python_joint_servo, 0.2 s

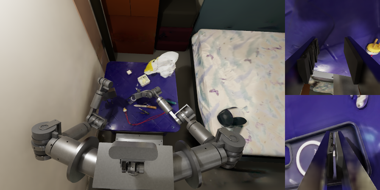R joints 143 -95 -122 -30 25 52 11, 572 52 33, 37 42 -83, 46 -86 -23, 3. L joints 47 96 -84 -69 -7 127 -51, 437 293 103, -29 -11 -95, 35 -94 0, 30. Camera -28 -27 1398, 40 1 -92, 5 -100 1
right.servo_j([2.503, -1.656, -2.134, -0.524, 0.431, 0.904, 0.192])
right.gripper.move(0.003)
left.servo_j([0.829, 1.681, -1.474, -1.204, -0.129, 2.221, -0.886])
left.gripper.move(0.030)

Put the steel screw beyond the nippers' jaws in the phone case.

right.servo_j([2.504, -1.659, -2.135, -0.504, 0.436, 0.887, 0.183])
right.gripper.move(0.000)
